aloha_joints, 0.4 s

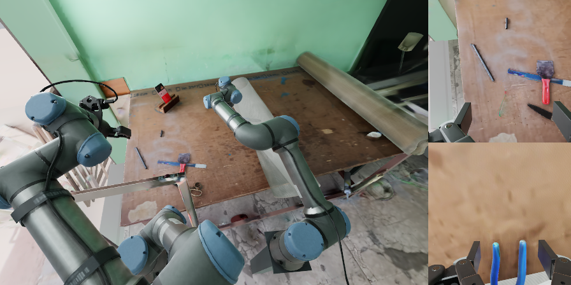R joints -69 -153 -35 -85 80 -61, 867 -167 45, 3 -18 -98, 99 -14 6, 66. L joints -44 -54 -111 -84 70 39, 377 369 411, 48 -1 -88, 2 -100 2, 88. Camera -110 4 923, 64 -2 -77, -7 -100 -3
[-0.774, -0.944, -1.943, -1.462, 1.216, 0.689, 1.00, -1.204, -2.671, -0.603, -1.477, 1.397, -1.066, 0.75]

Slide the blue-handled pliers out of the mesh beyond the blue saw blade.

[-0.774, -0.944, -1.943, -1.462, 1.216, 0.689, 1.00, -1.228, -2.689, -0.577, -1.505, 1.409, -1.085, 0.75]
